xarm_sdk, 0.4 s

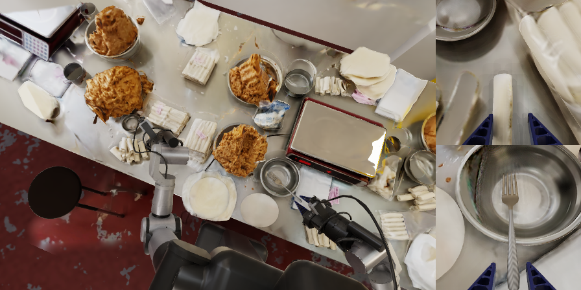R 296 -113 74, 33 63 -70, 89 -46 1, 29. L 344 548 17, 32 56 -76, 87 -49 0, 32. Camera 197 198 992, 20 8 -98, 36 -93 0
right.set_servo_cartesian([295.7, -113.1, 74.4, 179.5, -45.4, 63.2])
right.set_gripper_position(235)
left.set_servo_cartesian([343.8, 548.0, 16.8, -179.8, -40.1, 60.3])
left.set_gripper_position(265)

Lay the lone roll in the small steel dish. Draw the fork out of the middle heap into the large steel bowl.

right.set_gripper_position(245)
left.set_servo_cartesian([351.0, 544.1, 23.9, -179.9, -40.2, 60.4])
left.set_gripper_position(255)
